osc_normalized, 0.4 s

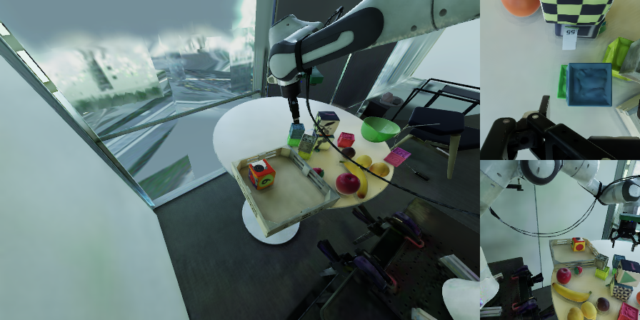R 692 -88 149, -22 -28 -93, -77 63 0, 87. Camera 311 446 516, 59 -37 -72, -54 -84 -1

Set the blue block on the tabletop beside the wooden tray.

[0.001, -0.001, -0.006, 0.000, 0.000, 0.000, -0.99]
